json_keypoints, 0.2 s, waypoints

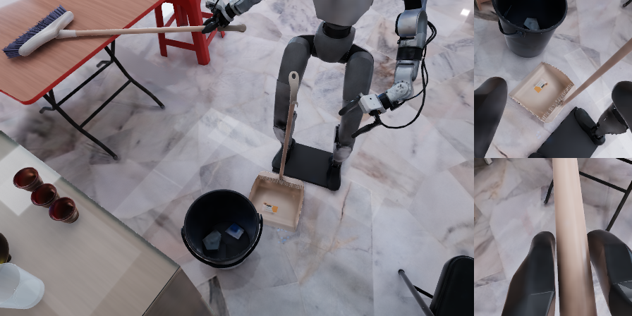R 77 -456 725, 32 -75 -58, -92 -39 0, 20. L 299 126 670, 38 -64 -66, -70 -67 24, 67. Camera 1008 53 1501, -48 -22 -85, -35 93 -4
{"right": {"points": [38.5, -366.0, 794.4, 95.2, -448.1, 724.8, 58.4, -463.7, 724.7]}, "left": {"points": [253.2, 202.8, 749.0, 268.7, 96.3, 680.2, 330.0, 155.0, 658.9]}}

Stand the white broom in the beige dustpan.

{"right": {"points": [38.2, -365.8, 794.6, 85.9, -451.7, 725.0, 67.5, -459.6, 724.9]}, "left": {"points": [253.3, 202.9, 749.1, 268.1, 95.9, 680.4, 330.5, 155.6, 658.7]}}
